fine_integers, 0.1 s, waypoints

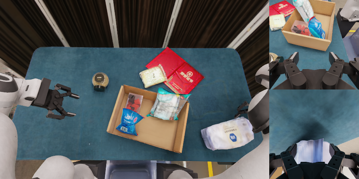R 320 -579 68, -54 40 -74, -66 -75 8, 70. L 316 251 241, -2 -71 -70, -100 -1 5, 68. Camera 161 -11 872, 36 1 -93, 6 -100 1
31971,-57862,6814,-25770,10234,10394,7000,31598,25122,24098,17736,-17167,6890,6795

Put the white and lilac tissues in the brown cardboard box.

29867,-55948,13461,-27402,12743,7431,4463,31652,25153,24167,17754,-17241,6841,6781
